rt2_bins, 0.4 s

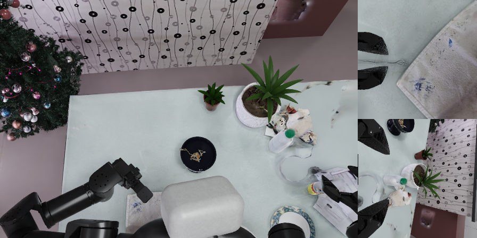R 263 -454 370, 76 29 -59, 34 -94 -2, 92. L 255 240 36, 1 0 -100, -72 70 -1, 23. Camera 57 34 1291, 37 2 -93, 4 -100 0

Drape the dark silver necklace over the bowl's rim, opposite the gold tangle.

0 128 128 128 128 128 128 0 124 126 114 128 128 129 190
